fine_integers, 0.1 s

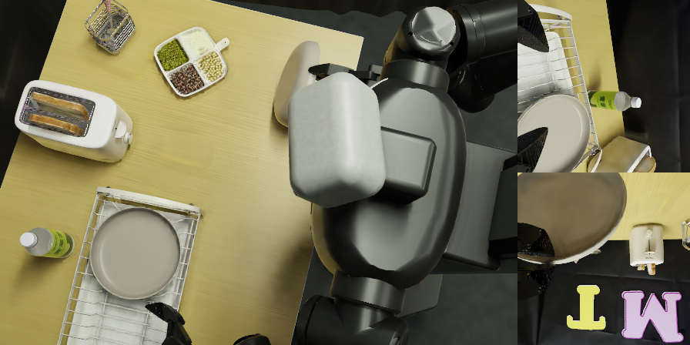R 152 -284 202, 99 0 -10, 10 0 99, 10. L 377 340 232, 78 -21 -58, -25 -97 1, 92. Camera 157 181 1353, 5 -18 -98, -97 -25 0
15163,-28400,20189,12840,12852,11637,962,37676,34019,23173,26679,-3407,13683,9240

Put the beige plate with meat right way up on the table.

16315,-28392,20542,12815,12866,11641,895,37676,34019,23173,26679,-3407,13683,9240
